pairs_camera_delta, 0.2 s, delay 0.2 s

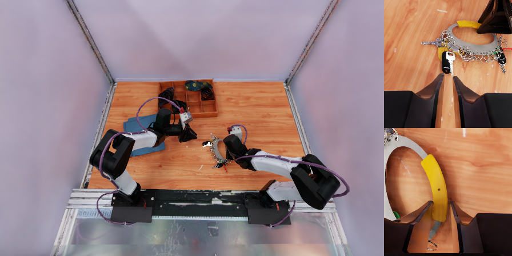R 200 121 998, -5 -21 98, 99 -12 3, 24. L 15 36 960, 94 1 35, 24 70 -67, 13. Camera 944, -1 -51 -86

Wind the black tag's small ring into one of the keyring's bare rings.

R: position x=-4 y=-6 z=-2 rotation rx=+1.0 ry=-1.3 rz=+0.8 grip=+10 | L: rotation rx=-0.1 ry=+0.0 rz=+0.0 grip=+1
